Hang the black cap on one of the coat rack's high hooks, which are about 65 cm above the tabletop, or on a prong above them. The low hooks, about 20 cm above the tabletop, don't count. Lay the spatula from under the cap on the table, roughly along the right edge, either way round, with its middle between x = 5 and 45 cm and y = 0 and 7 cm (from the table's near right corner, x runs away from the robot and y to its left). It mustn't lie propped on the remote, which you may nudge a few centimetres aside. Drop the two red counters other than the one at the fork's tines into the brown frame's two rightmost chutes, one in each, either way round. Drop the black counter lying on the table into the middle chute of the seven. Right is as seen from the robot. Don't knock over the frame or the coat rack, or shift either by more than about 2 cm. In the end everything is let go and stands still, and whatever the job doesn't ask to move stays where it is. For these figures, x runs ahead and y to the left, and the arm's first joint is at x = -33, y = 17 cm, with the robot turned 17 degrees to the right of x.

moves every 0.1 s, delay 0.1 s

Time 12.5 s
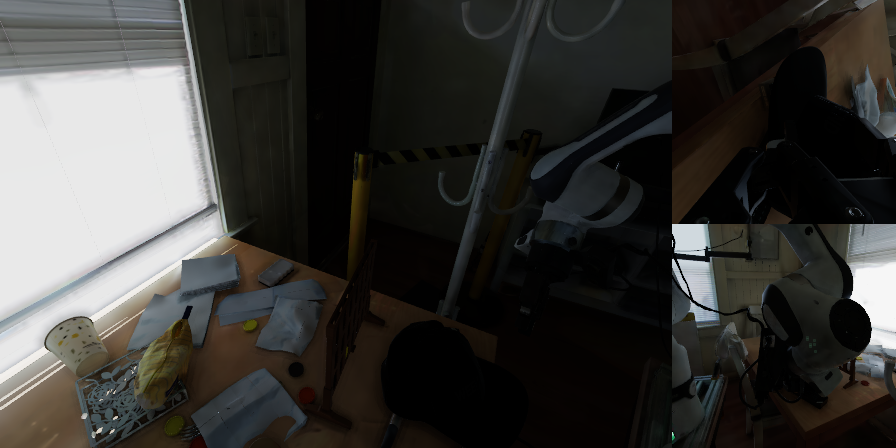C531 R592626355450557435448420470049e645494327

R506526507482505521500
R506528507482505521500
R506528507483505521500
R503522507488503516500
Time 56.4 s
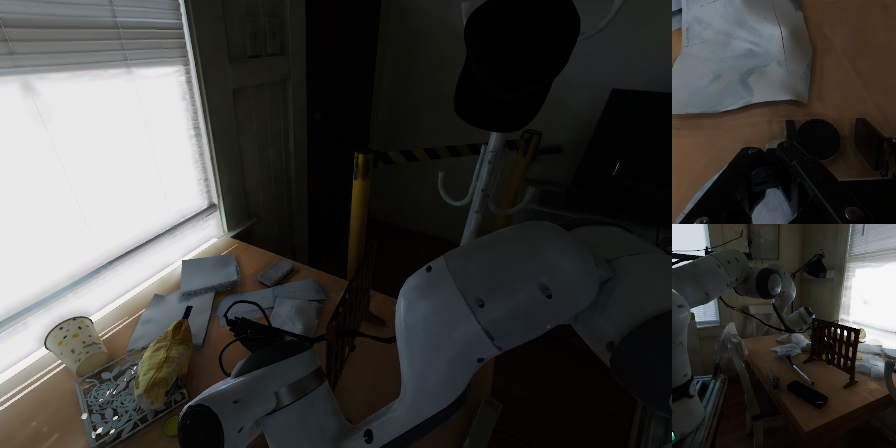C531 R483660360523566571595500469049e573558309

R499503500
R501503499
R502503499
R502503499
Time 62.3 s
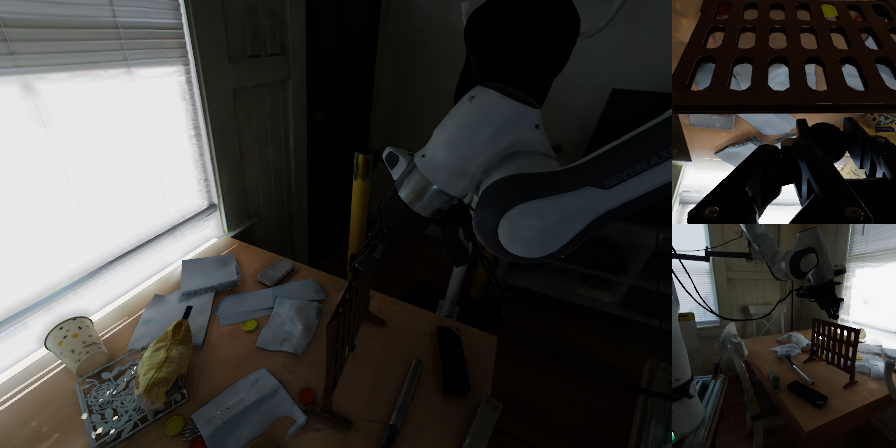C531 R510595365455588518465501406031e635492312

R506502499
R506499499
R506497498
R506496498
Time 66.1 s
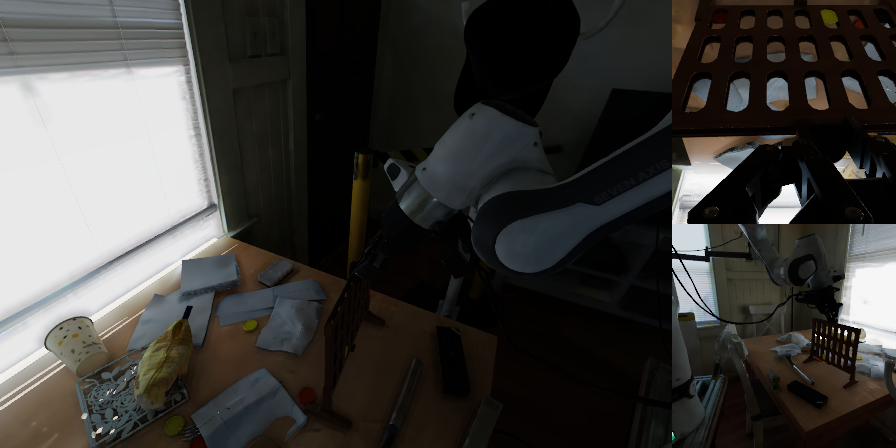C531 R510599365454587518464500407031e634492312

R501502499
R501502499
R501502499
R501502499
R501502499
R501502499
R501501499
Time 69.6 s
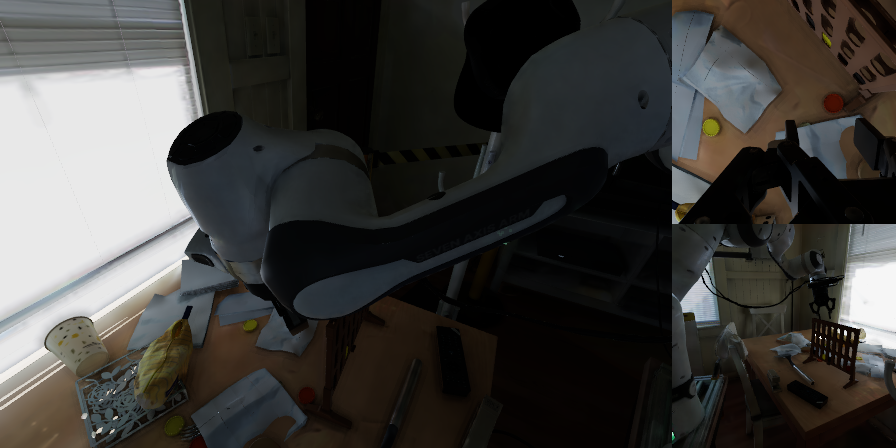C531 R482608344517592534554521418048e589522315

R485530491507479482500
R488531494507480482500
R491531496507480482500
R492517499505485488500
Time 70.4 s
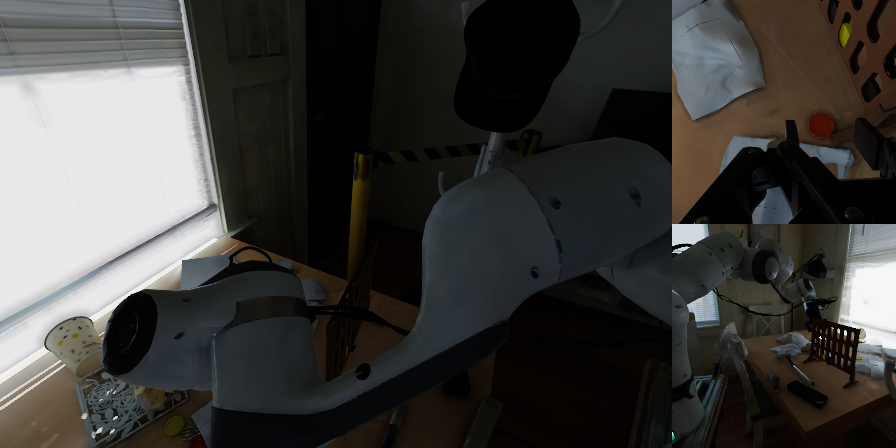C531 R482633341531580551581506442048e576545308

R498520502506485487500
R497512502505487489500
R499515503505491491500
R500513505504494493500
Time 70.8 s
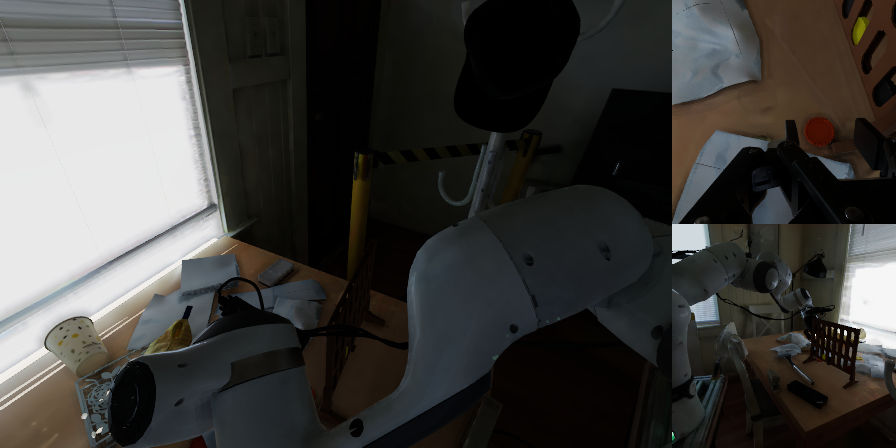C531 R483643341534574558587499451048e574553306

R500511507503496494500
R498502506502497496500
R497499506502498497500
R497496505502499498500
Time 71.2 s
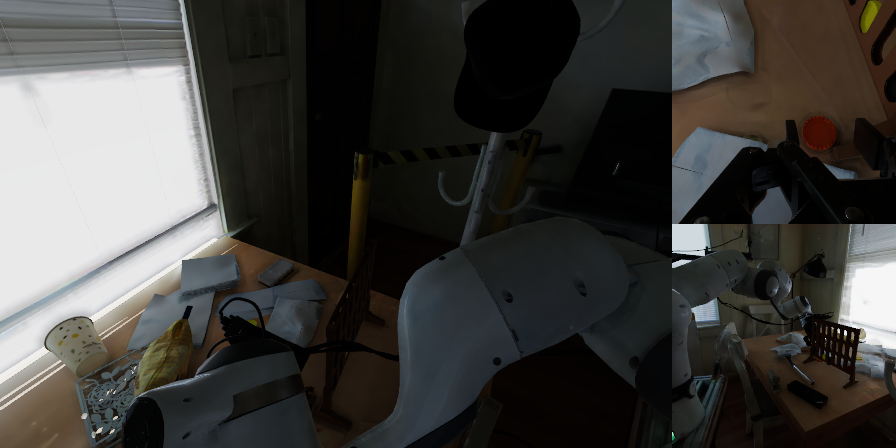C531 R486651342536572559587496452048e572558305

R497495504502500498500
R497495504
R496495503
R496495502502500499500
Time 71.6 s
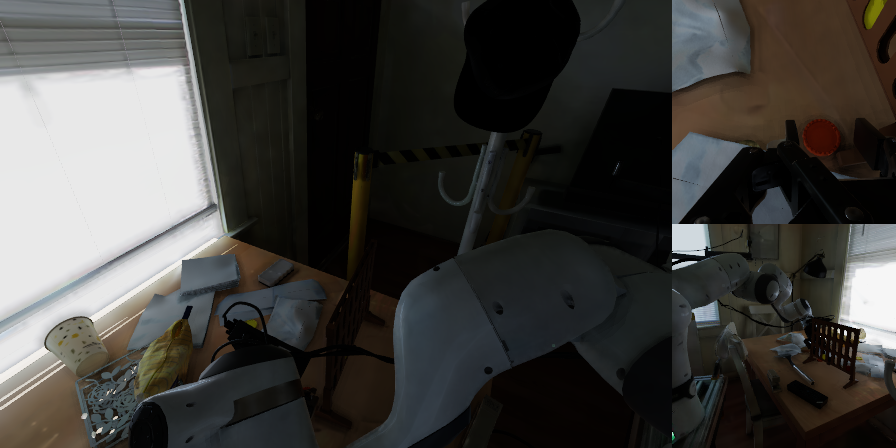C531 R487654344538571560587495451048e572562305

R496494502
R496494502
R496492501502500500500
R495489500
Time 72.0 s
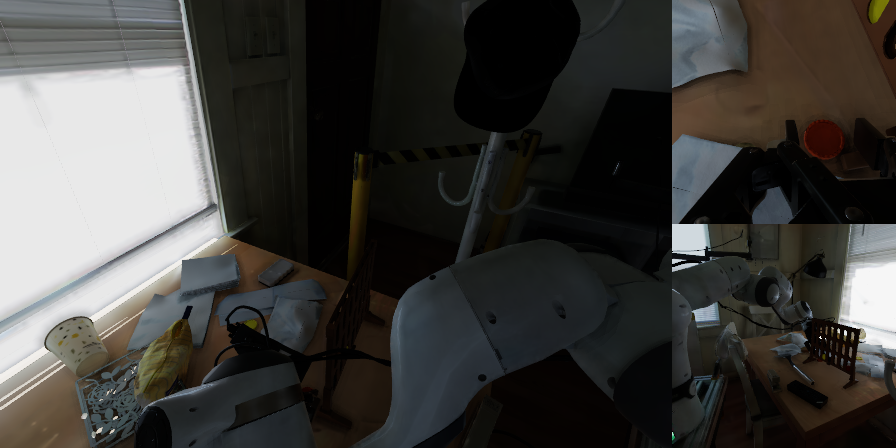C531 R488656345540570560586494450048e572564306

R494487499
R494485498
R494485498
R494485498
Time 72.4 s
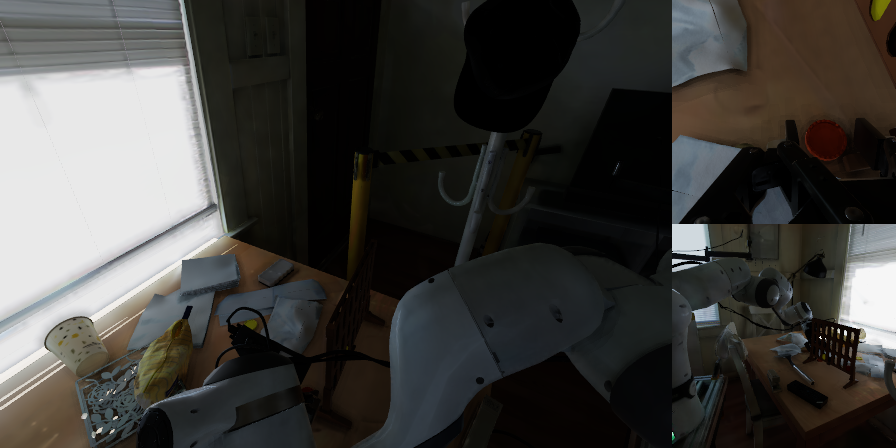C531 R488656345540569560586494450048e572565305

R495487498
R497492498
R500496499
hold
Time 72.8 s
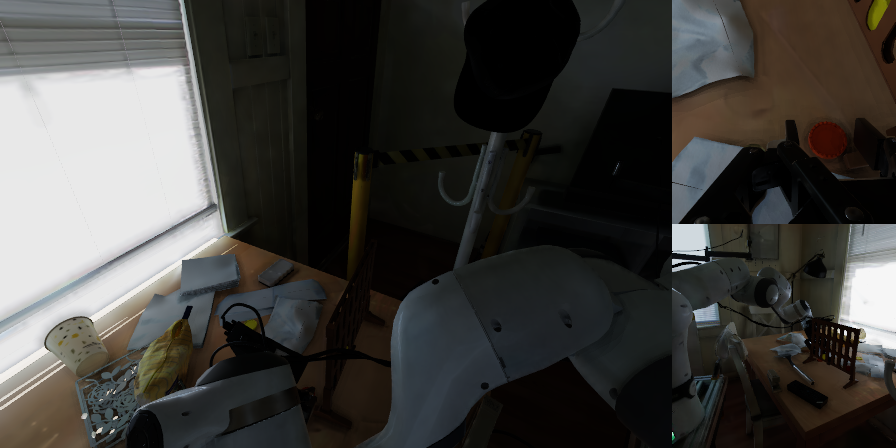C531 R486653344539569562586497450048e572565304

R502501501
R502501500
hold
hold
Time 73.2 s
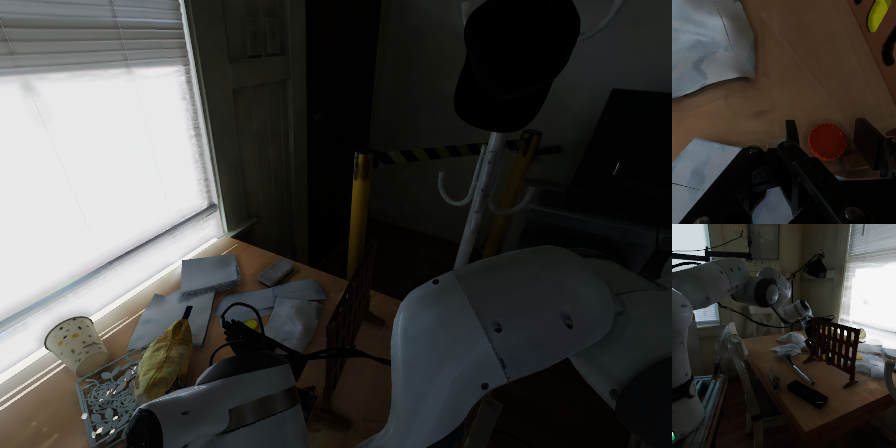C531 R486653345539569561586496450048e572565304

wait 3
R504505502
R507509503
R508513504
R506515504
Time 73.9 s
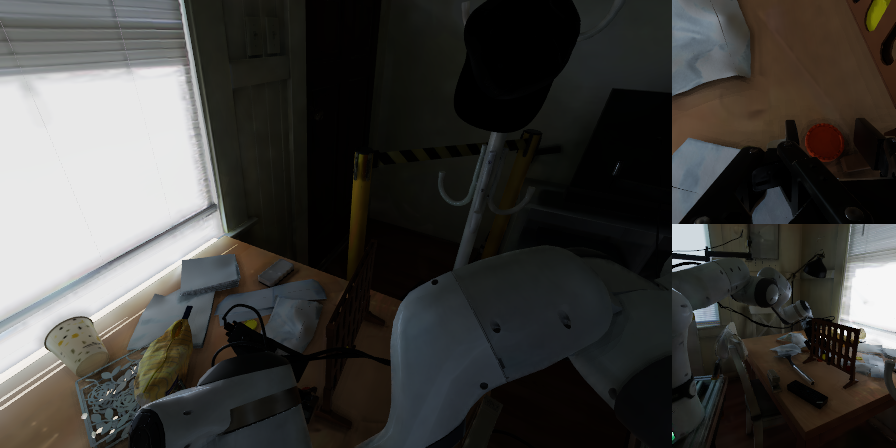C531 R488655345540568561586494450048e572565305

R503513503
R500511502
R498508501500501503500
R497506500500501503500
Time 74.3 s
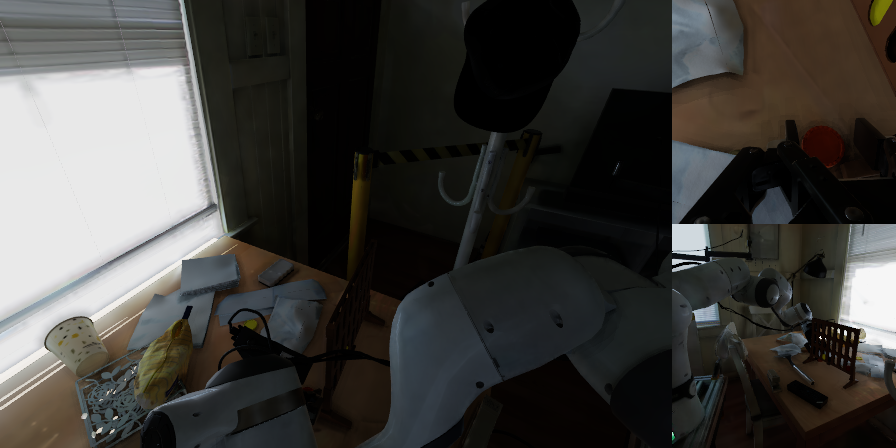C531 R489658346541568561586492450048e572565305

R496506501500501504500
R494506501500501504500
R492506502501500505500
R491506503501500506500
R490507504502500506500
R490508505503501506500e500506501
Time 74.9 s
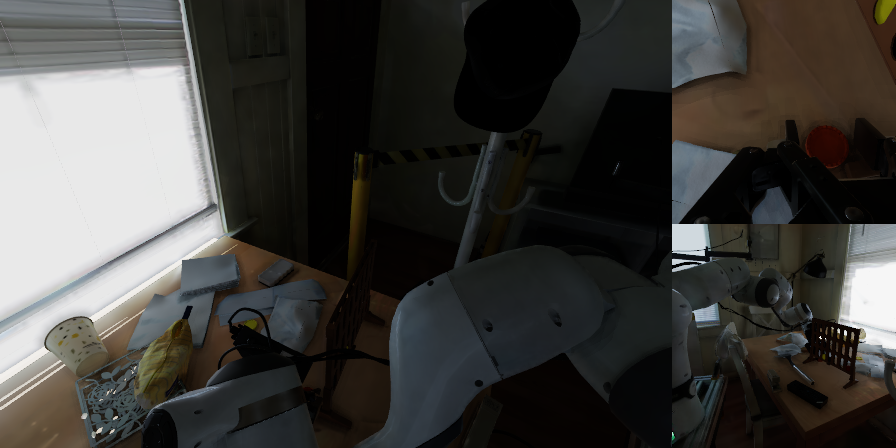C531 R488658347540569561587494450048e572565306

R491509505503501506500
R491511504503501506500
R491510504502500505500
R491509504502500505500
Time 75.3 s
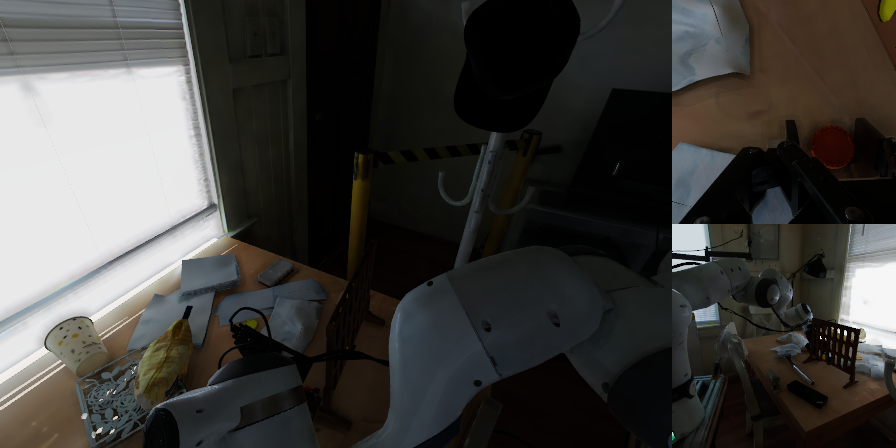C531 R488659347539569561586495450048e572565306

R491507503502500505500
R491506503502500504500
R492506503502500504500
R492506503502500504500
R493505503502500504500
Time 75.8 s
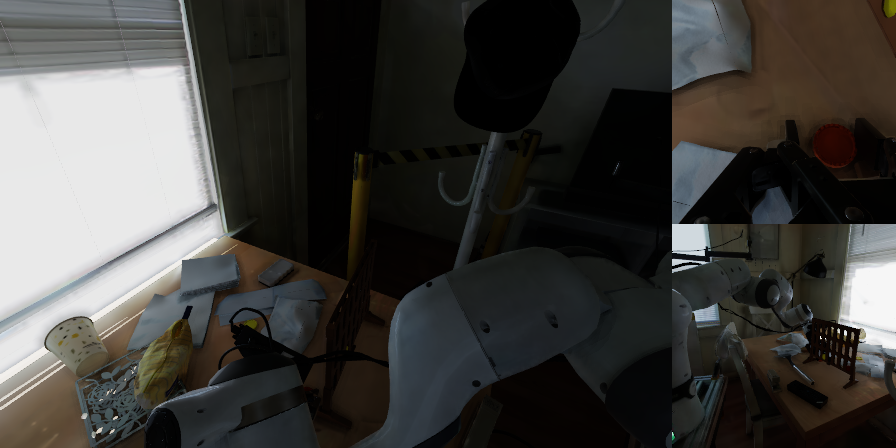C531 R487660347538569561586497449048e572566306

R495504502502500503500
R497504501
R498503501
R498503500
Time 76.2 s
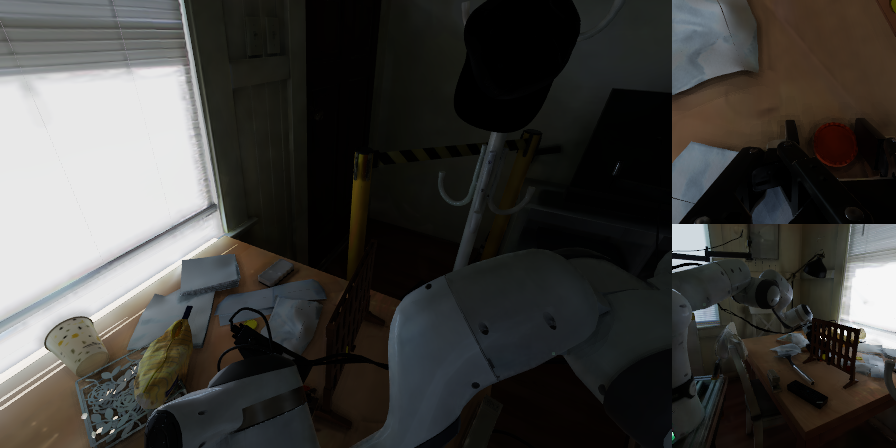C531 R486660348537569562586500449048e572566306

R499503499
R500503499
R500503499
R500503499
R500503499
R501503499
R501503499
R501503499
R501503499500500500460
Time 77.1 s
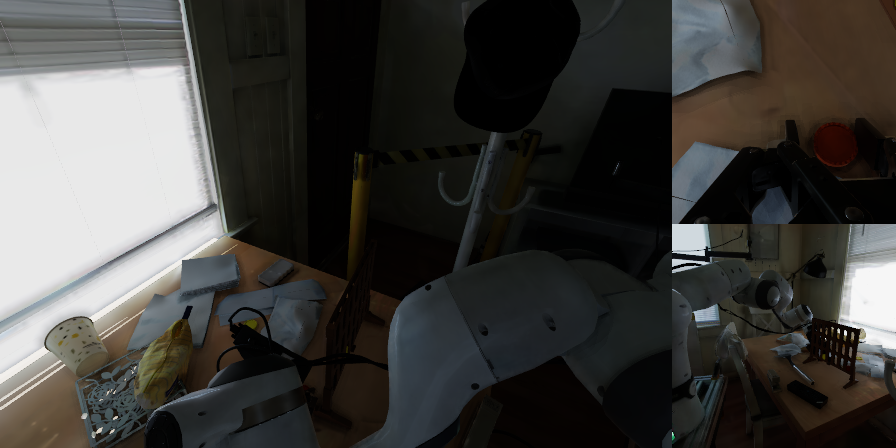C531 R486660348536569562586500449048e572567306

R501503499500500500460
R501503499499500500460
R501504499499500500464
R501504499499500500469
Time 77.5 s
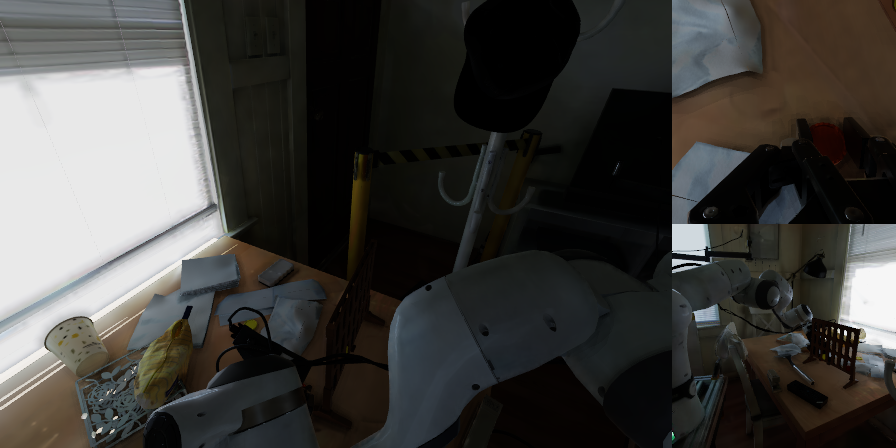C531 R486660348536569563586500450031e572567306

R501504499499500500469
R501497499499500500469
R500490499
R495468495499501501490
R490446490498502502490
R490424497497506506490
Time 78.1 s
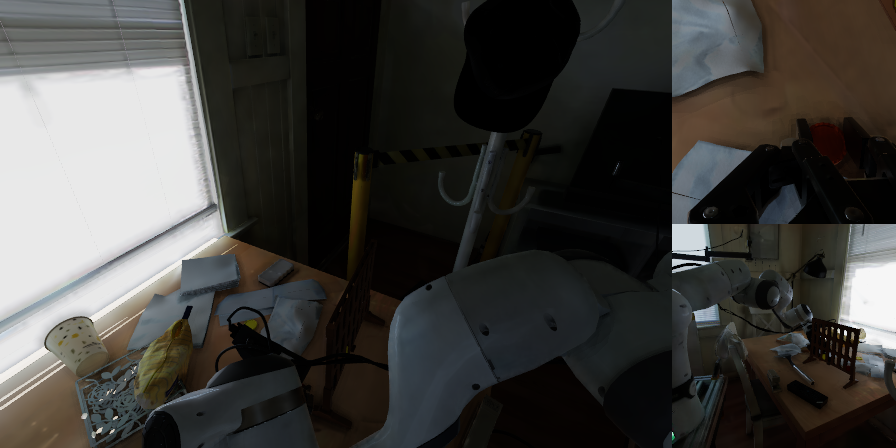C531 R484657348535570562586502450031e572565306

R495408505495510508490
R503425506495509506490
R509426511494511507490
R513427513494513508490
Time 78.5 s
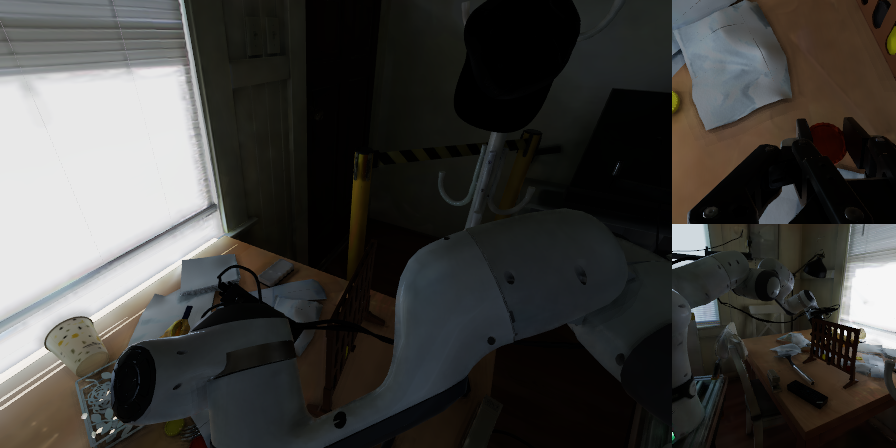C531 R478637351531575558582510444031e573556308

R515423514493515510490
R515418515492516512490
R518419514491516513490
R520423514491517514490
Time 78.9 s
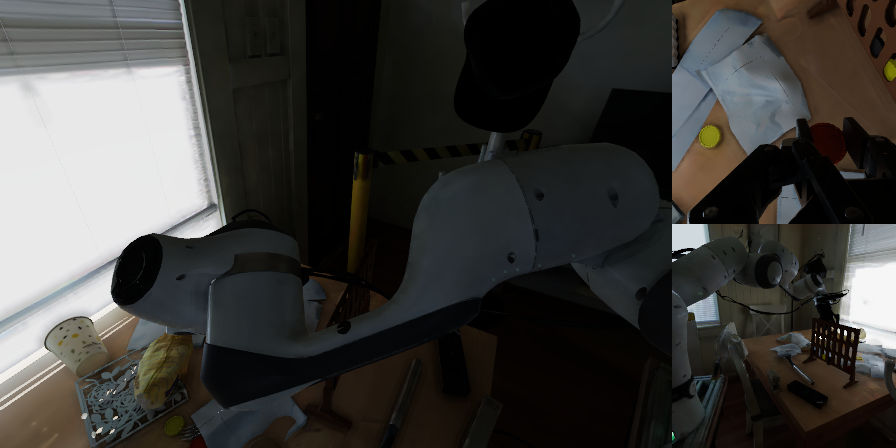C531 R477617358526582550572518433031e577544313

R524433513491517515490
R526442512491517516490
R530452512491517517490
R534458511491518517490
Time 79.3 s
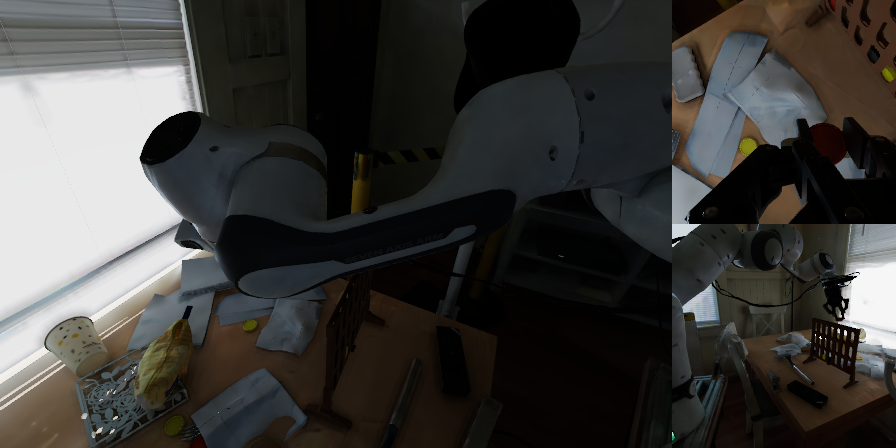C531 R478600365518590540555524420031e585530319

R538462509490518518490
R542465508490518518490
R546468505491518518490
R549470503491518518490
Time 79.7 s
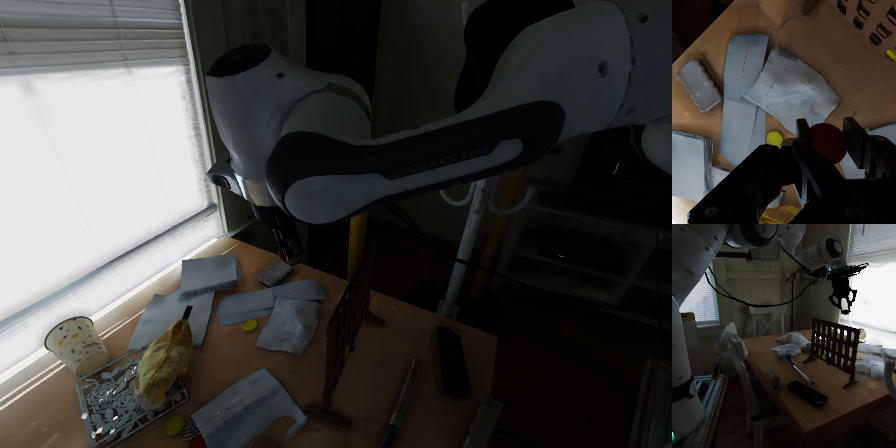C531 R482591371505595530534527410031e596517323

R551474500491518518490
R553477498491518518490
R555481498491518519490
R556485499491518519490
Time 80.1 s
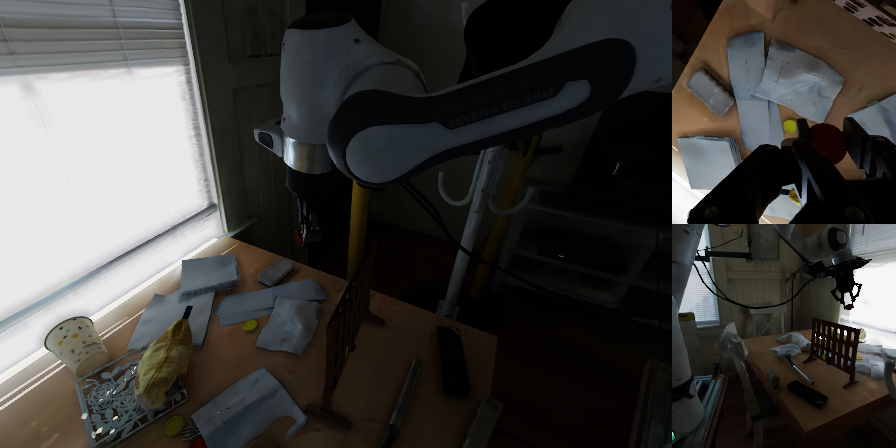C531 R490585375489597523512524404031e610505323

R558491500491518519490
R559496501492519519490
R560502501492519519490
R560507500492519519490
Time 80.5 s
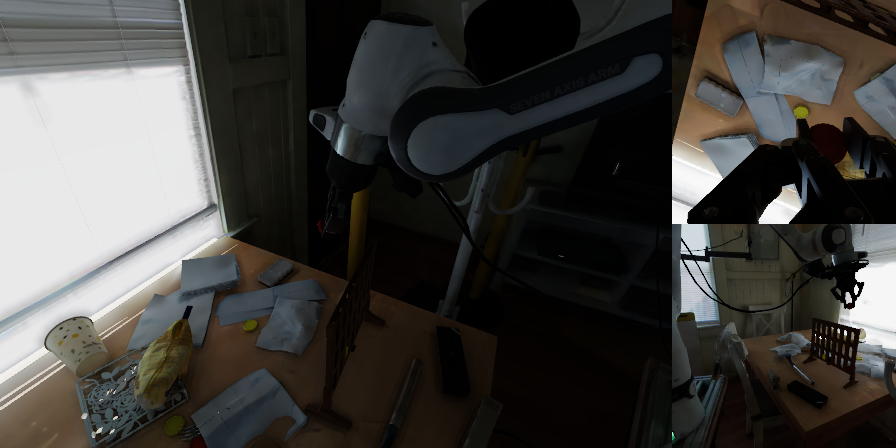C531 R500584378473594519490516402031e624497319

R559511500492518519490
R556511499493516517490
R549509498494513514490
R538509496496509510490
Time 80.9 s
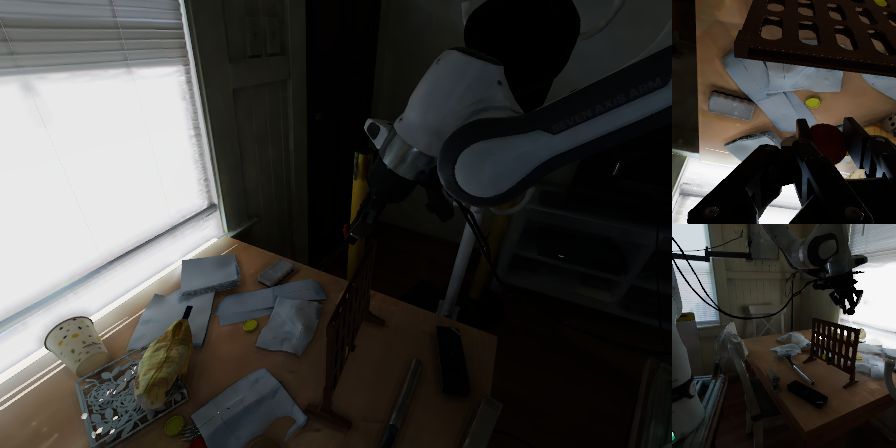C531 R511589380459589518470505405031e633493316

R527508496498505506490
R520508496499502504490
R515507497
R513506498499500502490
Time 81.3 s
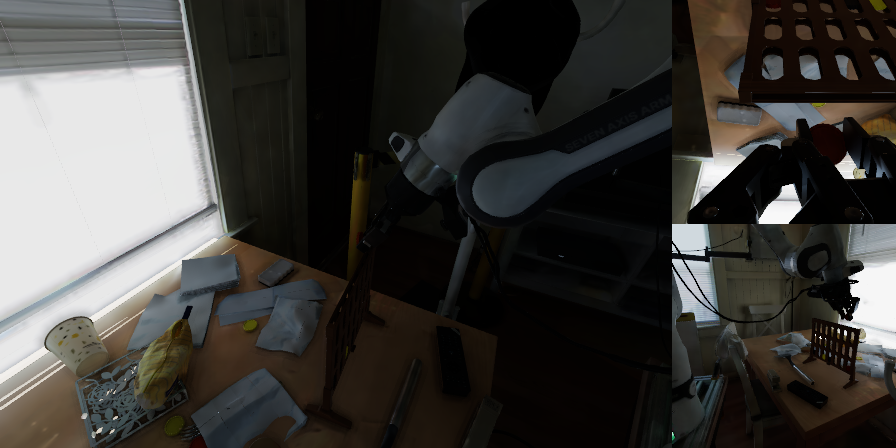C531 R515594380455587519464501407031e635492314

R512505499
R510505500500500502490
R509506500
R509506500
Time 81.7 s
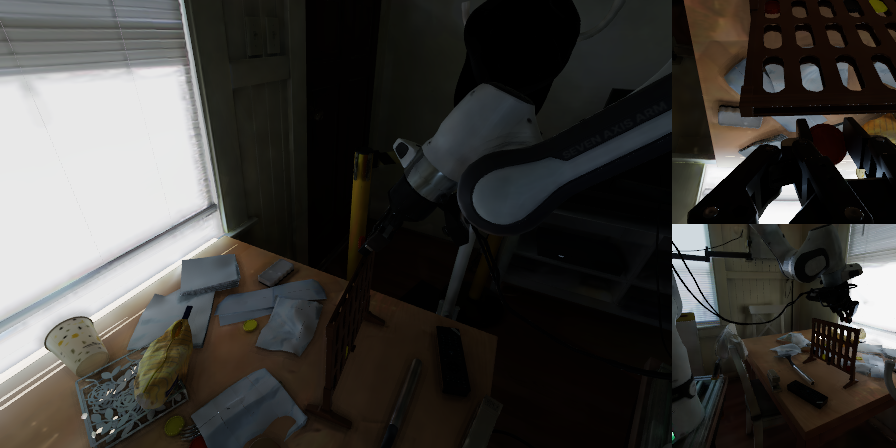C531 R516596380454587519462500407031e635492314

R509504499
R508500499
R508498499
R508497499
